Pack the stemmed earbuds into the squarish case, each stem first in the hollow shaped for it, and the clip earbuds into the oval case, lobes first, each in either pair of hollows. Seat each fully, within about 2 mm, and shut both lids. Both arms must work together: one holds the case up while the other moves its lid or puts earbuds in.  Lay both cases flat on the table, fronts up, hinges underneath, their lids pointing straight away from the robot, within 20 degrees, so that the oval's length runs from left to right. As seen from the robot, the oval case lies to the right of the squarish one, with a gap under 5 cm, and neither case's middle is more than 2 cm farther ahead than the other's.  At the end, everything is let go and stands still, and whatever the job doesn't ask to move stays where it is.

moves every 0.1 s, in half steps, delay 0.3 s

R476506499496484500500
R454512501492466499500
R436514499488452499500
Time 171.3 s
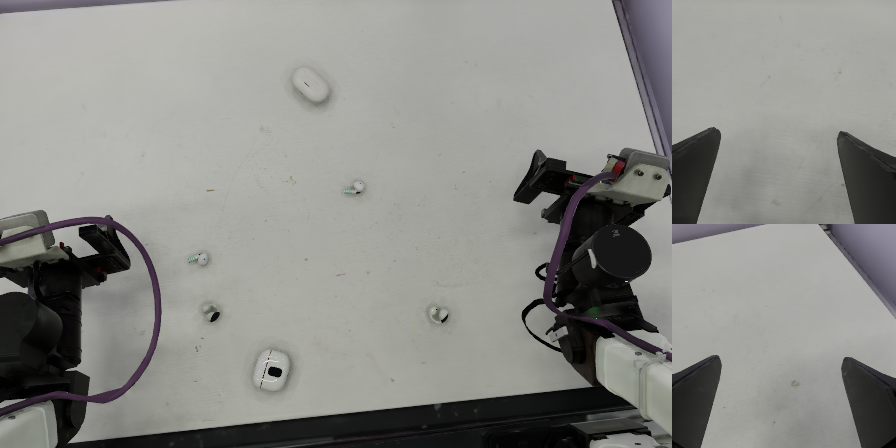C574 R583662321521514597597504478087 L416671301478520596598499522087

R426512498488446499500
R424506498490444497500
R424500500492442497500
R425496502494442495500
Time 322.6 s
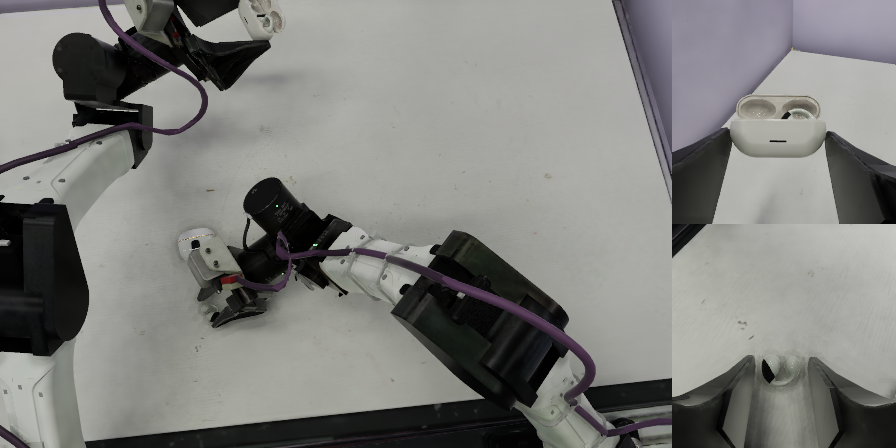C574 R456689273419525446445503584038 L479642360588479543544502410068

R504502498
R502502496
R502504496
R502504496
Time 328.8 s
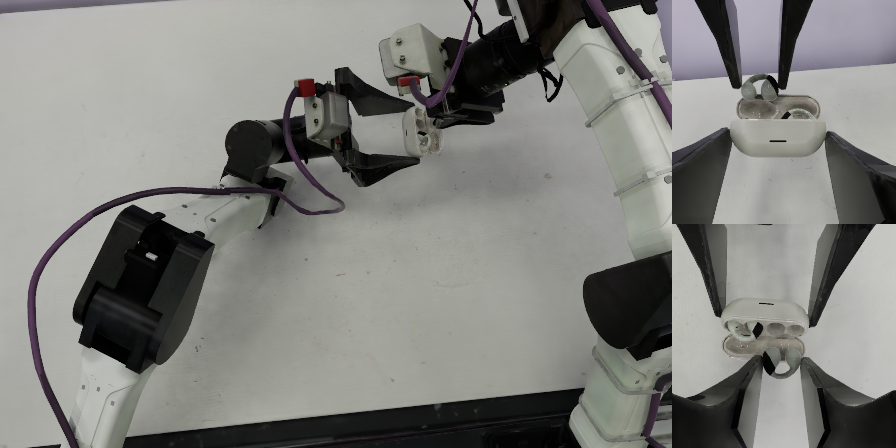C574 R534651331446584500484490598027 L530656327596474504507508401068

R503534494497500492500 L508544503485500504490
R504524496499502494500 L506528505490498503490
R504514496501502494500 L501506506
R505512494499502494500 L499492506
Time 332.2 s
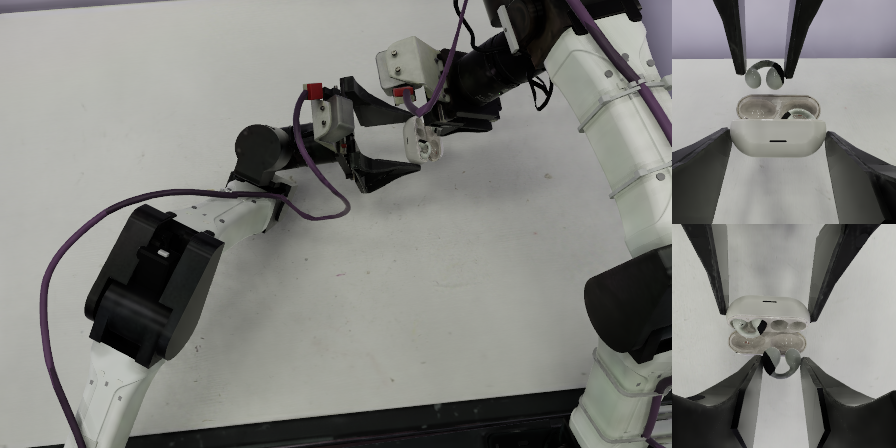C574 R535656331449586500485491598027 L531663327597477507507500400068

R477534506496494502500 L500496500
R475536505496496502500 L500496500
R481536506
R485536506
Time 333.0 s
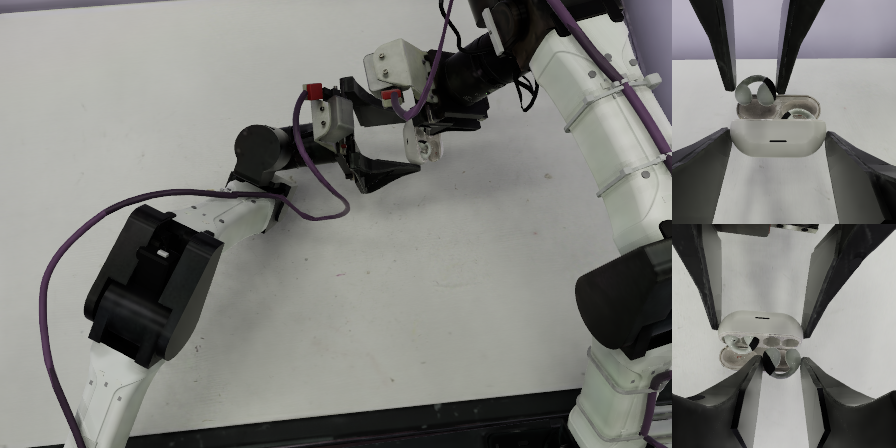C574 R532657332449586500483490598027 L531663327597477507507501400068

R494532499492498501500
R494522499
R496508498
hold
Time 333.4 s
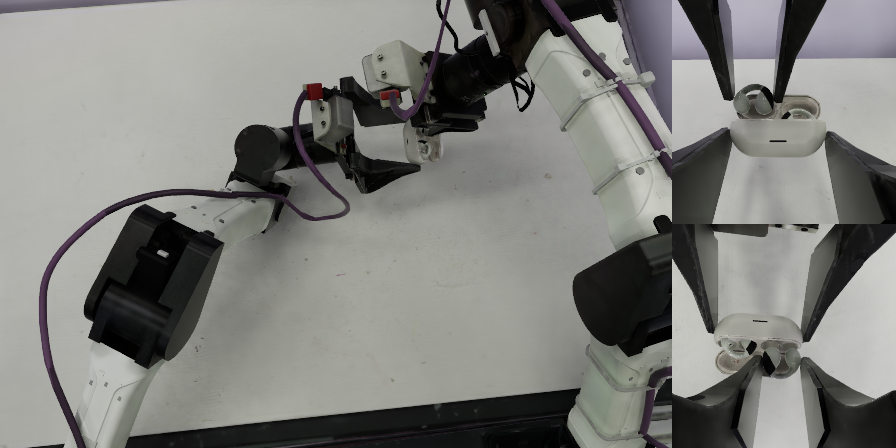C574 R531659332449586498482492598027 L531663327597477506507501400068

hold
R500496500
R500496500
hold
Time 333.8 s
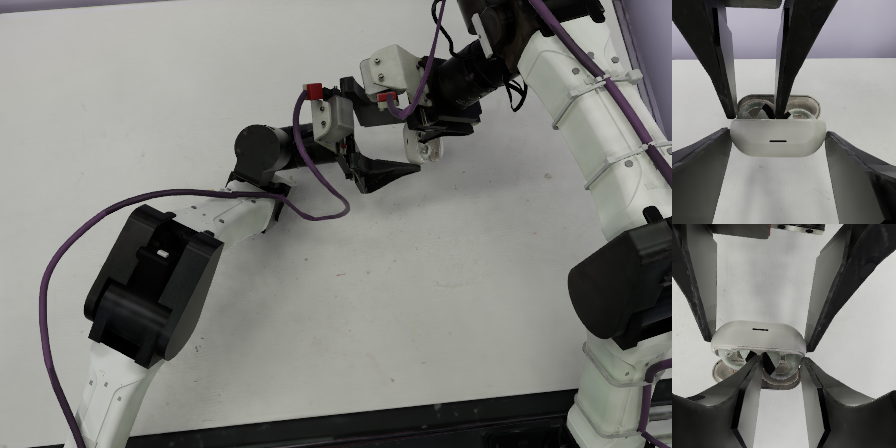C574 R531662332449586496482494598027 L531663327597477506507501400068

R500496500
hold
hold
R500496500
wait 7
R500496500502500500514
R500496500502500500507
hold
hold
R502498498
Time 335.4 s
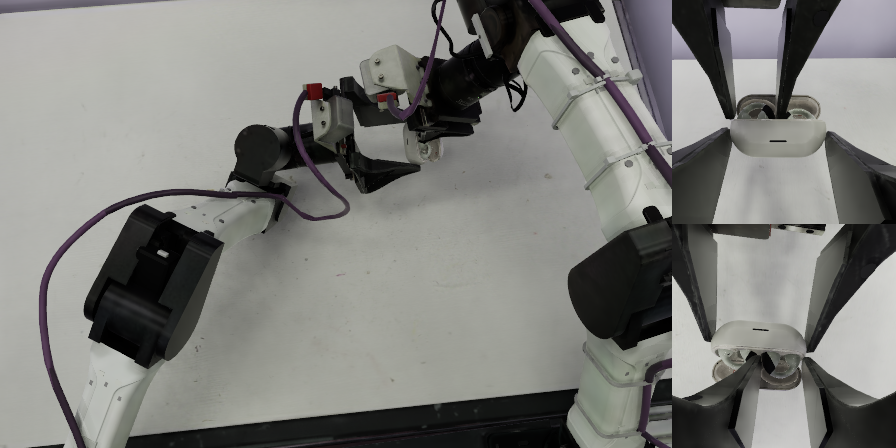C574 R531662332449586496482493598033 L531663327597477506507501400068

R502498496
R502498496
R502496498
R502494500
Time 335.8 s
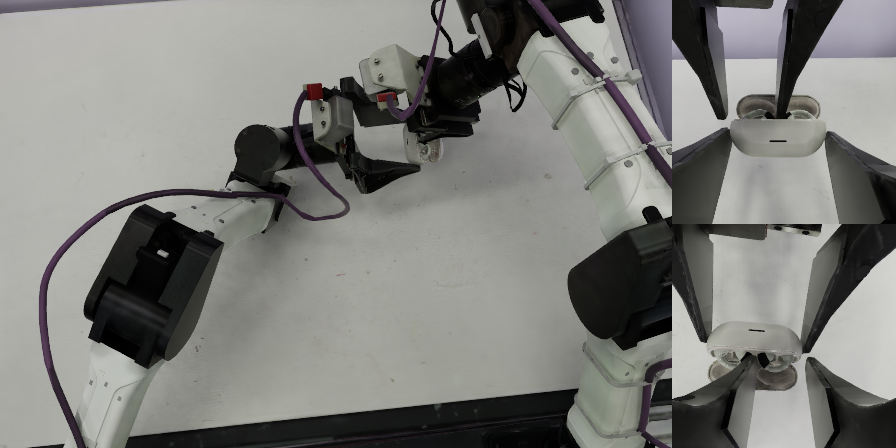C574 R531662332448586496482493598034 L531663327597477506507501400068

R500494500
R500494500
hold
hold
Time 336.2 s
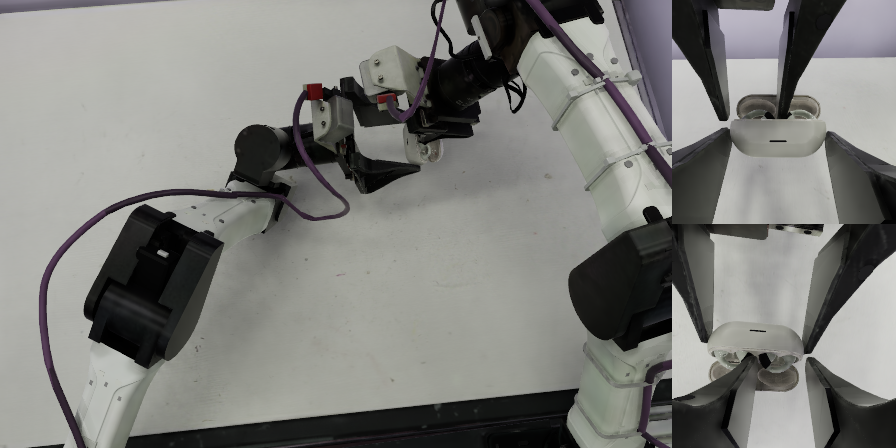C574 R531662332448586497482493598034 L531663327597477506507501400068

hold
hold
R510488497498500498500
R521476492496500498500
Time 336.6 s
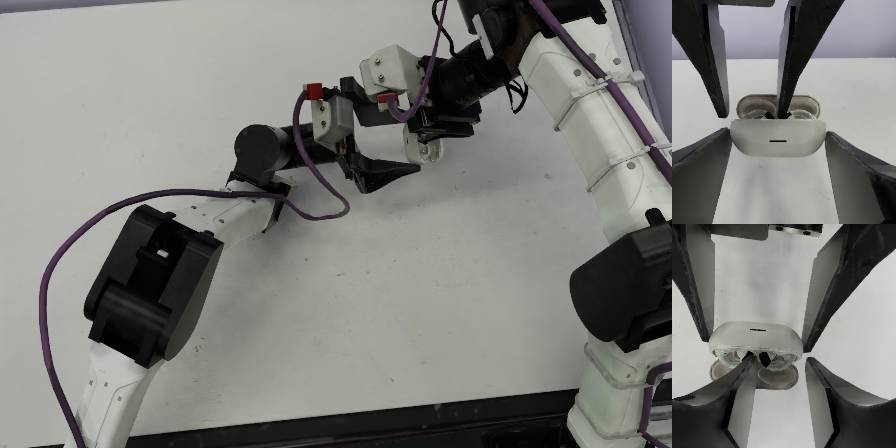C574 R531662332448586497482492598034 L531663327597477506507501400068

R530462497498500504500
R540452502499500508500
R548468507498502522495
R555486508496506534495
R552514502493508544492
R545534497491508549492
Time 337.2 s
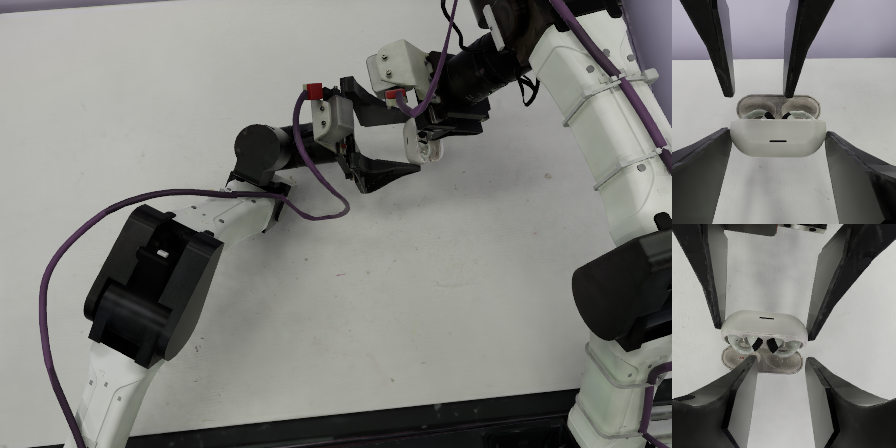C574 R533657331447585496481493598033 L531663327597477506507501400068

R522550502493508551492
R503558508495508552500
R485560508498506540500
R475556511501504530500
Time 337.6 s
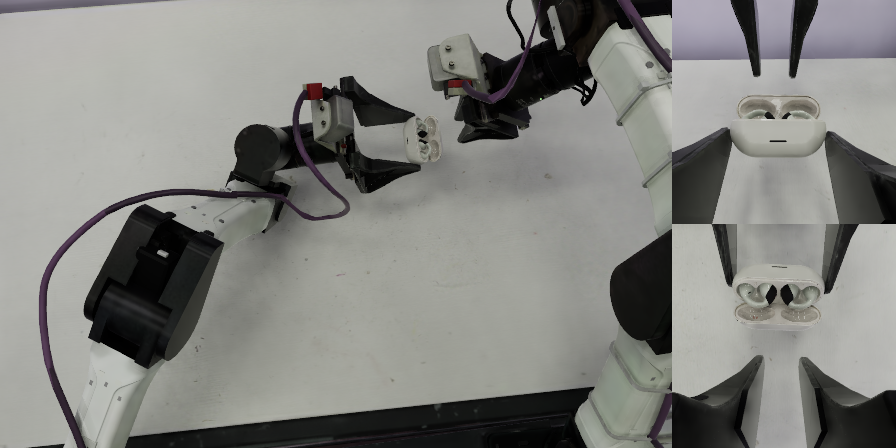C574 R543660330434575494489498599023 L531662327597476506507501400068

R476538516504502521500
R470518513501502514500
R463504504497502510500
R468504499493502507500
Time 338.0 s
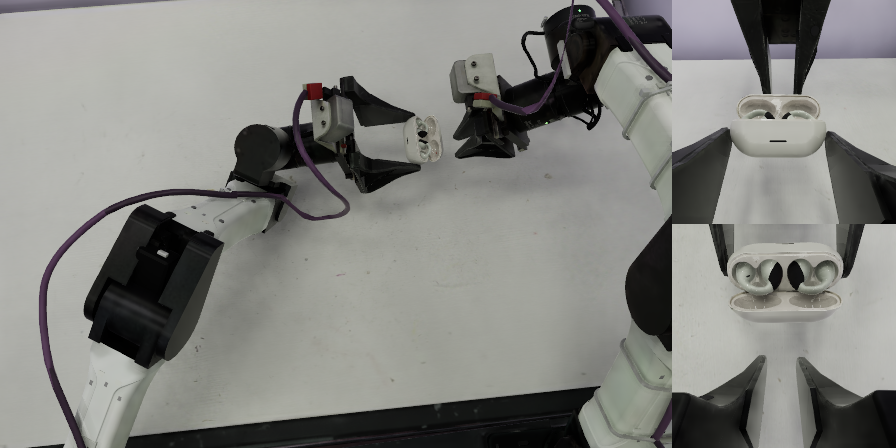C574 R544670329423564494493500600020 L531662327597476506507501400068

R468494495491502507500
R477480493493504507500
R478468498495504508500
R478458502497502506500
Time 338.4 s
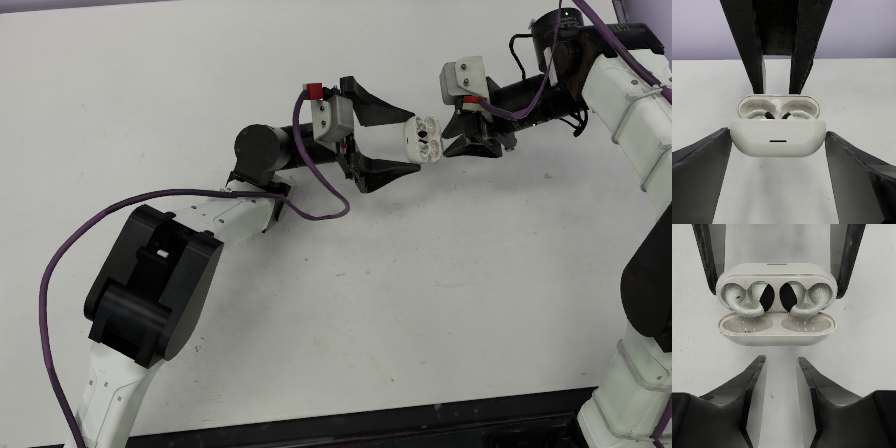C574 R540671329422562495492498600020 L531662327597476506507501400068

R480464502499502506500
R485470504499502506500
R490480503497502506500
R492484503497502506500
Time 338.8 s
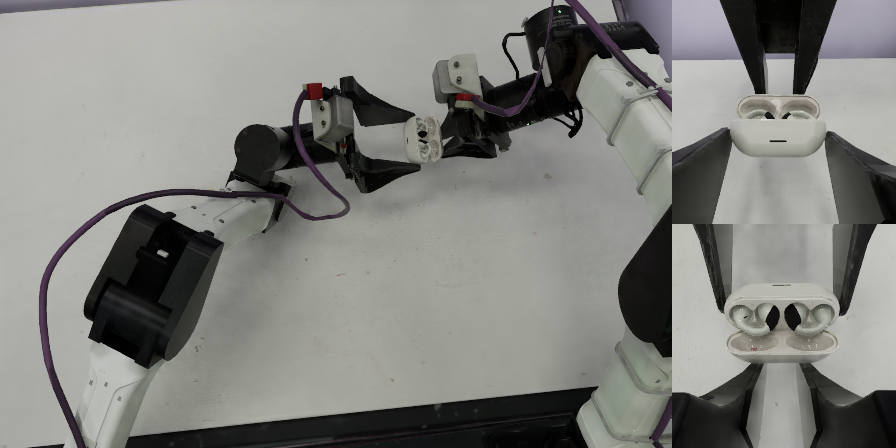C574 R538668329422562494492499600020 L531662327597476506507501400068

R492486503497502506500
R492486503497502506500
R494486503497502506500
R496490504
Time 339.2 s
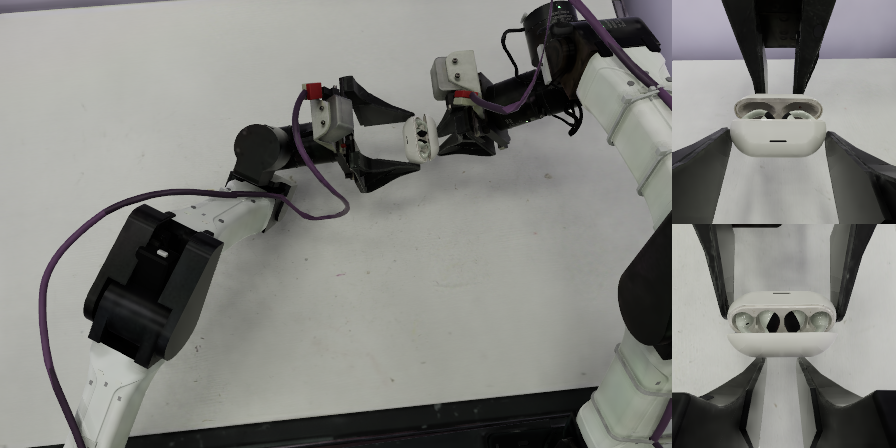C574 R537667329422562495492499600020 L531662327597476507507501400068

R498496500
R500504500
R500508498
R502508500
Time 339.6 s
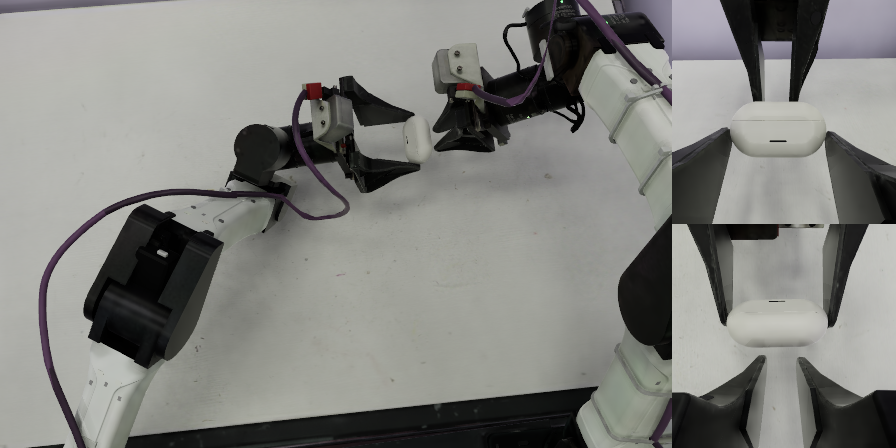C574 R536664329420560495493499600020 L531662327597476507507501400068

R502508500
R502508500
R502508500
R502508500
R502508500
R502506500
R502506500
R500506500
R500506500
R502506500
R502506500
R500506500
R500506500
R500504500
hold
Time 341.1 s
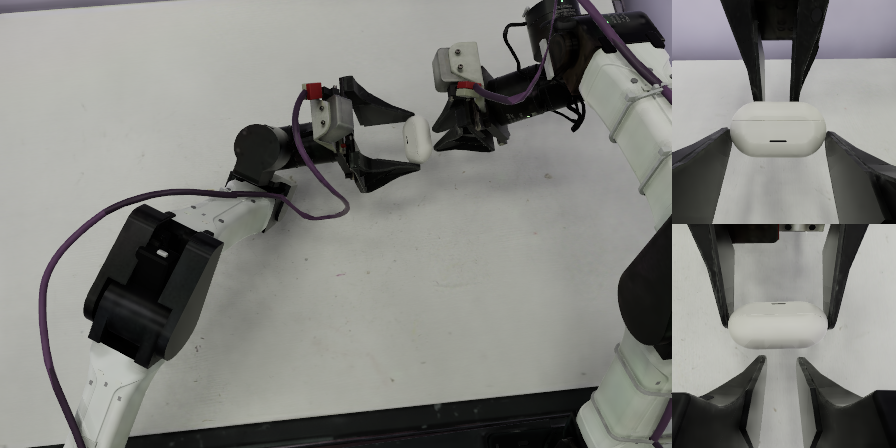C574 R536664329420559495493500600020 L531662327597476507507501400068

hold
R510490497 L496500502500494502490
R521478494498500500500 L490500503502488504490
R527470495 L474506499499472510490
R526464499 L458512494498460518490
R526466505 L449520491496452522490
R522474502 L445522492495448524490
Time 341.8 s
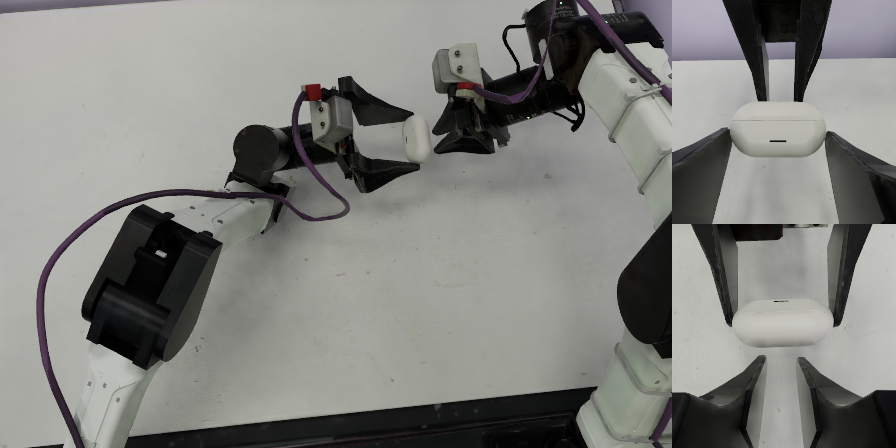C574 R536664328420559493493502600020 L530662327597477509509502400068

R516480500 L443532492493446525490
R512484499 L443544486487446527490
R512484501 L441550484485446527490
R512484503 L440548482485446527490
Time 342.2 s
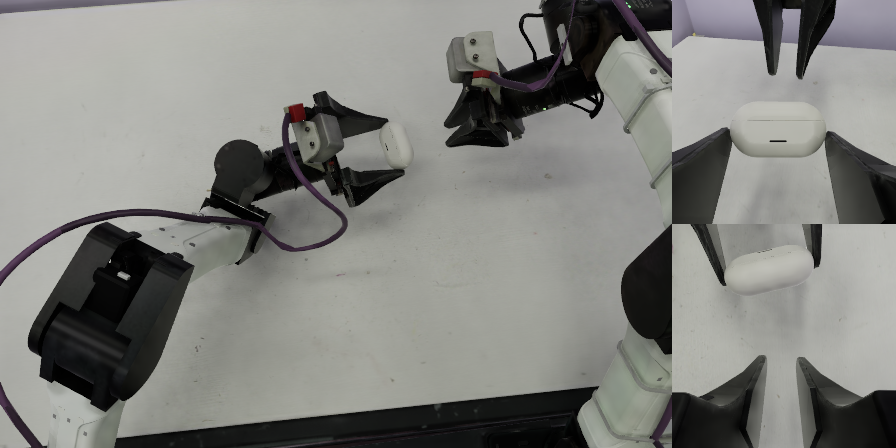C574 R539660329420560494494502600020 L523661324594485529530501405068

R512484503 L436548481483446526490
R510486503 L434548479483446524490
R510486503 L432548477481446524490
R508486503 L430550475479448524490
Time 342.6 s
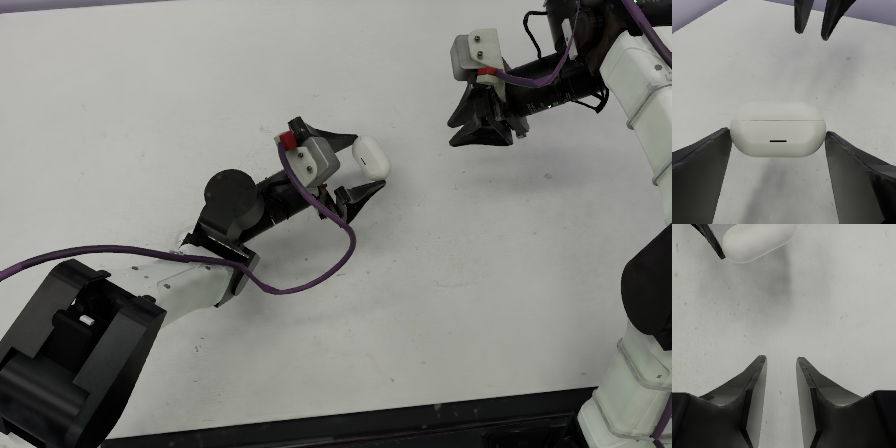C574 R540659329420560493493503600020 L515664321585498553553500415068

R508488503 L429552472475448524490
R508488503 L427552472476448522490
R510488505 L425552470474448519490
R510486505 L425556466472446519490
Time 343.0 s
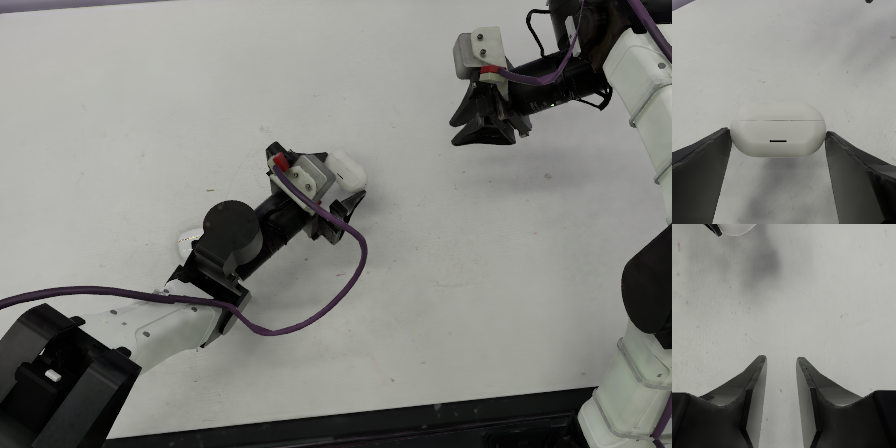C574 R541659329420560493493503600020 L506667317569510572572500431068

R510486505 L424560462470446517490
R508488503 L424560460468446515490
R508488503 L422562458466446513490
R508488503 L420562457466446513490
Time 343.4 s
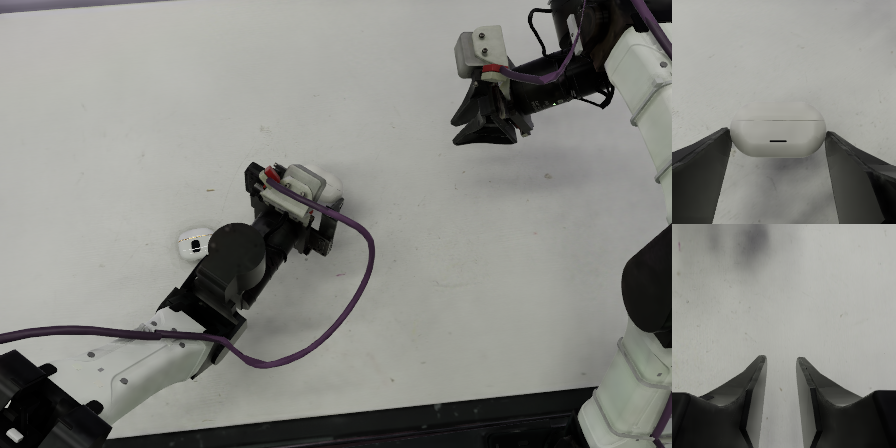C574 R541658329420560493493503600020 L498669313548521585587502450068

R508488503 L418564455467446511490
R508490503 L418566453467446511490
R504492500 L421566451467446509490
R500494500502498502500 L423564452467448507490
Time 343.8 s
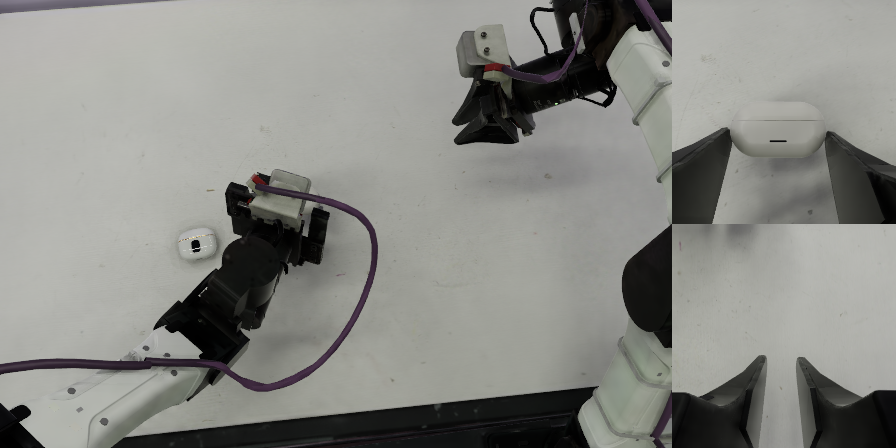C574 R542657329420560493493502600020 L488671308523534591597501475068

R498496500 L444550464476462503490
L455546473480466500490
L466542482486470499490
R500500500 L471540485488472497490
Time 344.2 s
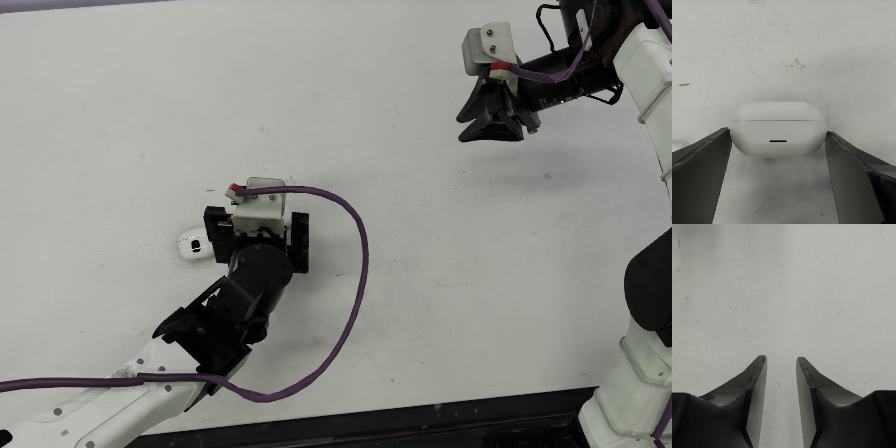C574 R543657329420560493493501600020 L480677303504545589600501495068

L479544488490480499490
L485548490492488503490
L489552491491494505490
L491556491491496507490
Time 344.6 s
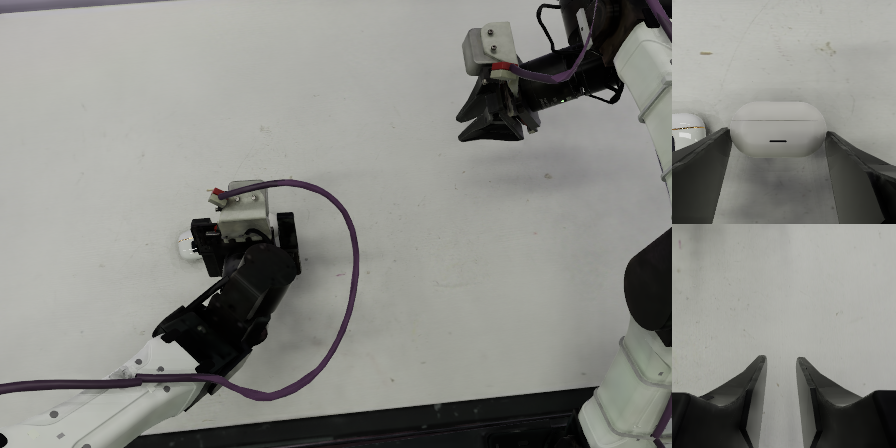C574 R542656329420559493492501600020 L476680301493550586600498509068

L493554491493498507490
L493552493495498506490
L493548493495498506490
L491544491495498506490
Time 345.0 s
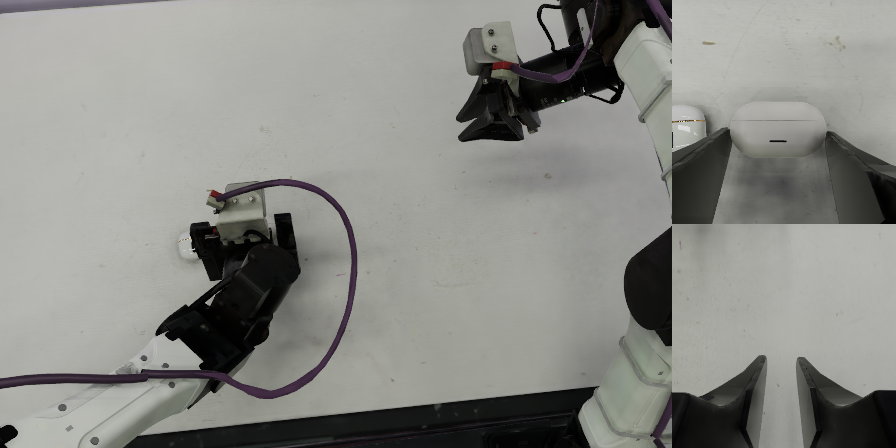C574 R542656329419559493492501600020 L475682301491551585599499511068

L489540489495498506490
L489540489495498506490
L487540487493498507490
L487542487493498507490
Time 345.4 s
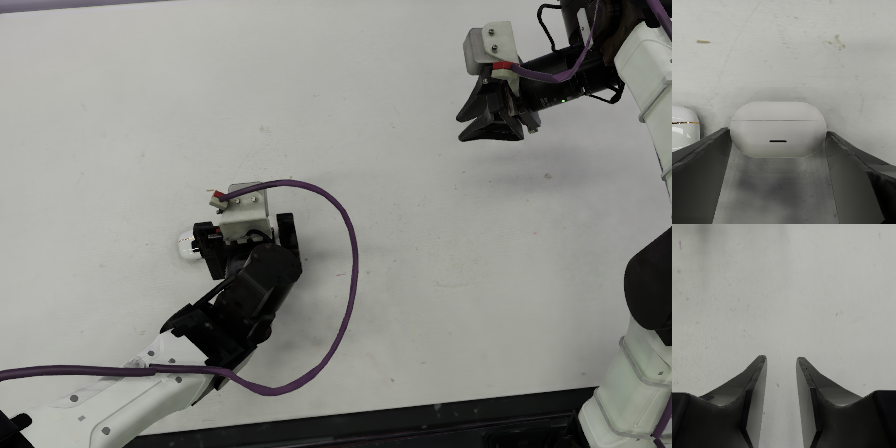C574 R542656329419559493492501600020 L476683302492551586599498511068

L486540484493498507490
L491526489495498506490
L496508496
hold
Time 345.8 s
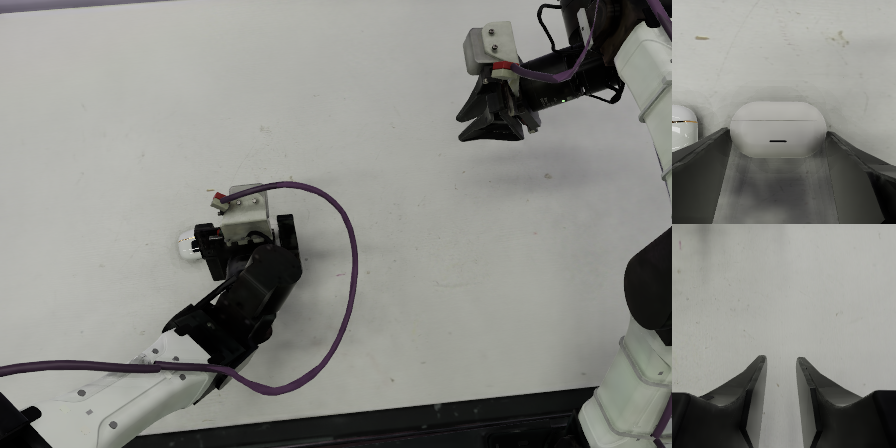C574 R542656329419559493492501600020 L475686301491552585599500511068

hold
hold
hold
L502498502500500500517
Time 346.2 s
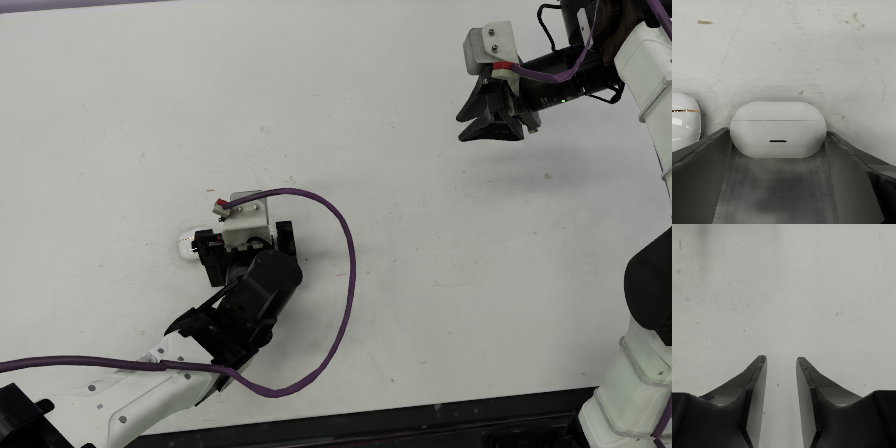C574 R542656329419559493492501600020 L474689300489553584599501512068

L502498502500500500517
L502498502500502500516
hold
hold
hold
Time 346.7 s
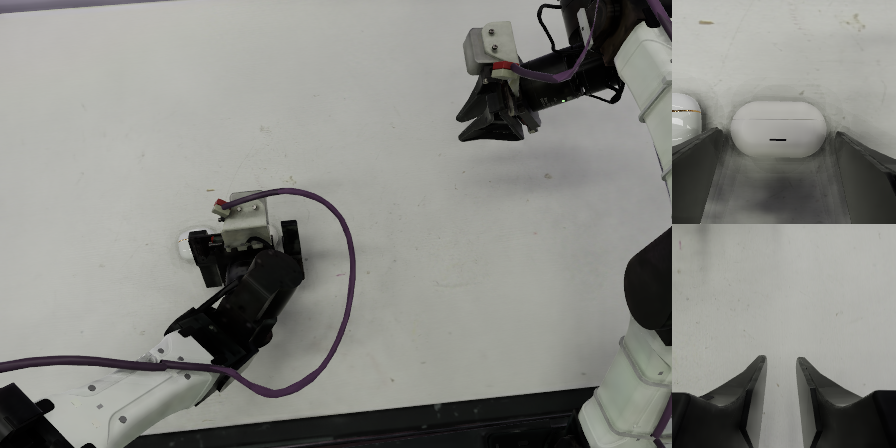C574 R542656329419559493492501600020 L474688300489553584599501512083

hold
L503480492
L504460484
L505444474
L505426470
L506426460
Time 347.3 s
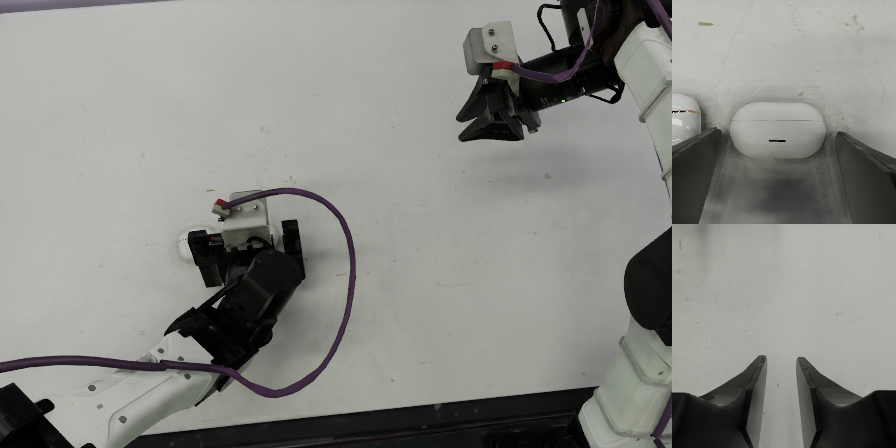C574 R542656329419559493492501600020 L474688300489553584599502512084

L501436452
L499448438498496502500
L495454433496494504500
L489468451496494504500
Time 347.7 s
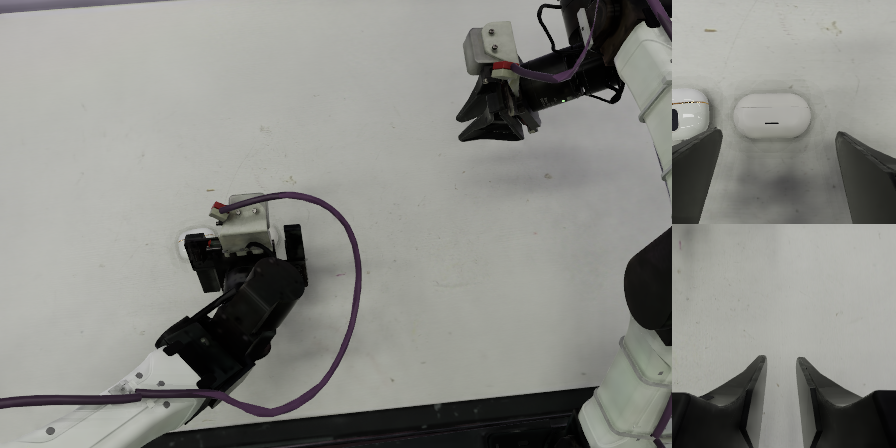C574 R542656329419559493492501600020 L477679296492552585600500509084

L483480470498492504500
L481492488498492504500
L485494494500494504500
L488492495
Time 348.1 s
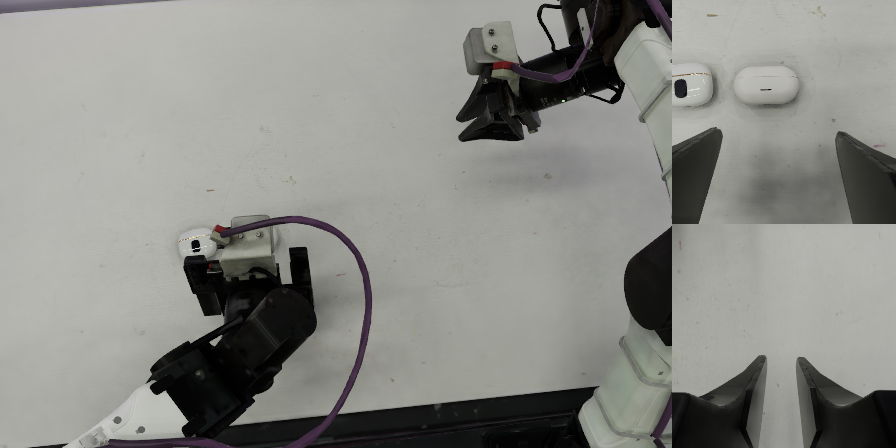C574 R542656329419559493492501600020 L479673288493552585600499508084

L490490497
L492490497
L496490500
L500492500
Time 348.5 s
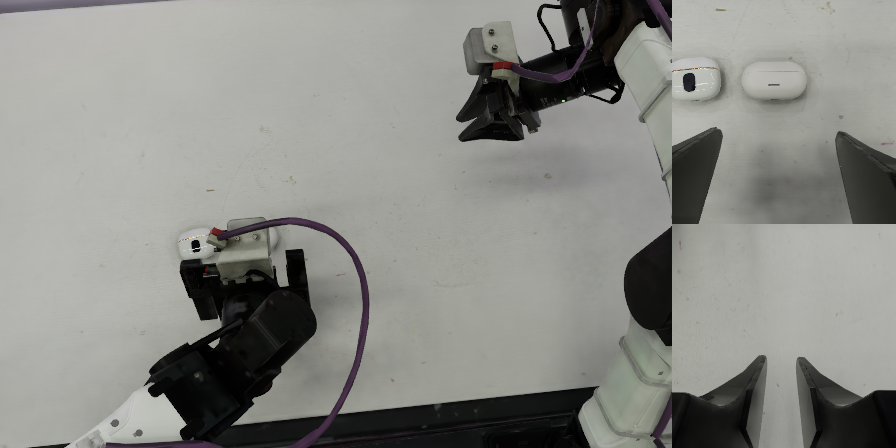C574 R542656329419559493492501600020 L477673287491553584599501510084

L502496500
hold
hold
hold
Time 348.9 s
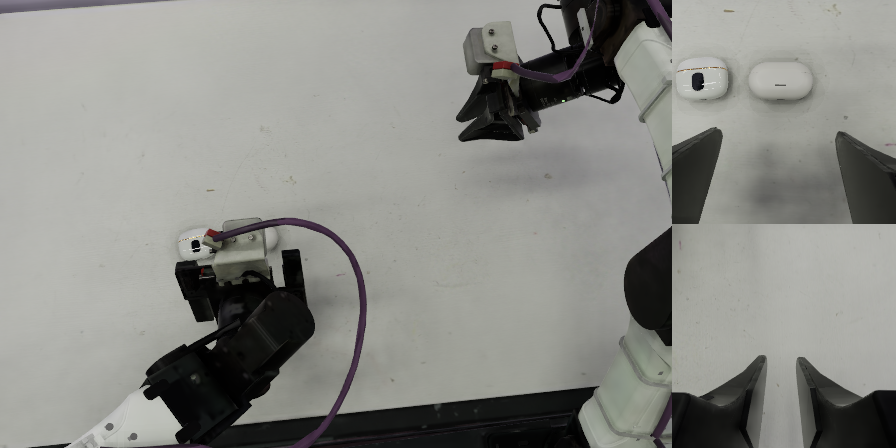C574 R542656329419559493492501600020 L476672286489553584599502512084

hold
hold
hold
hold
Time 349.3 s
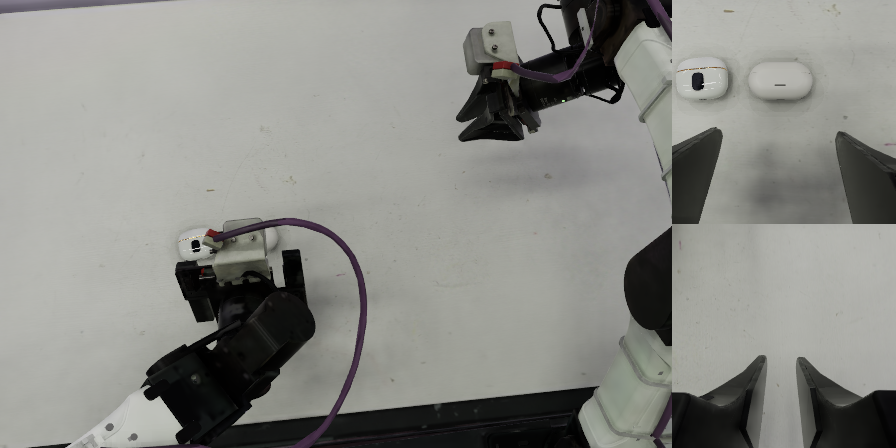C574 R542656329419559493492501600020 L476672286489553584599502511084

hold
hold
hold
hold
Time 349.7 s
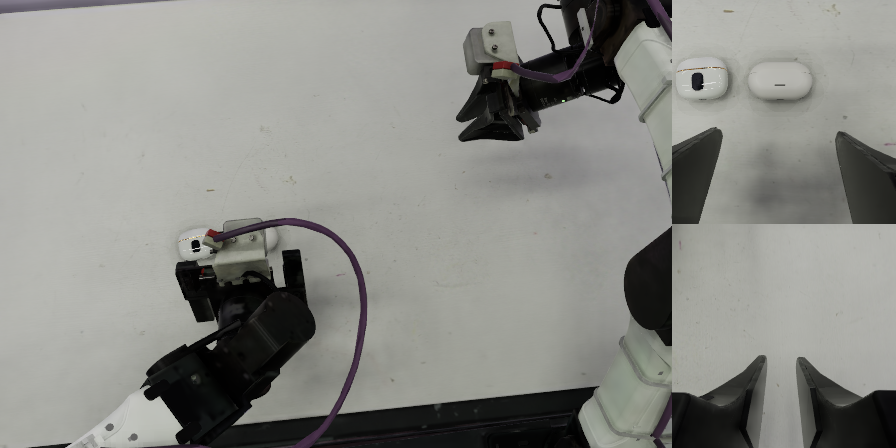C574 R542656329419559493492501600020 L476672286489553584599502511084

hold
hold
hold
hold
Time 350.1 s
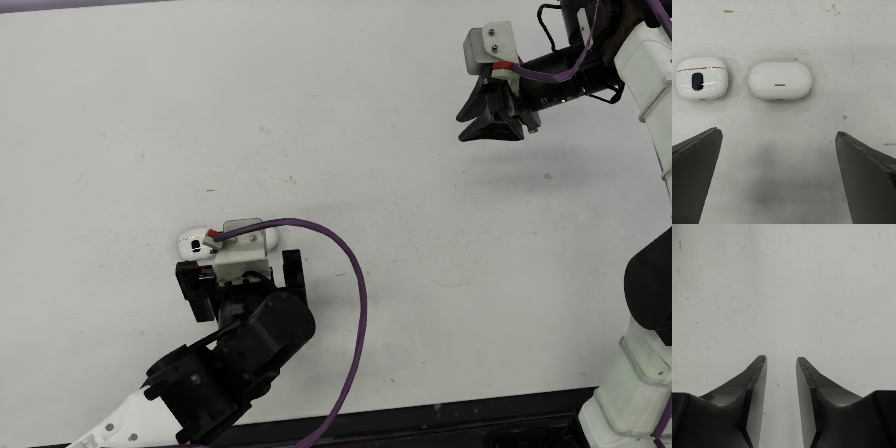C574 R542656329419559493492501600020 L476672286489553584599502511084

done
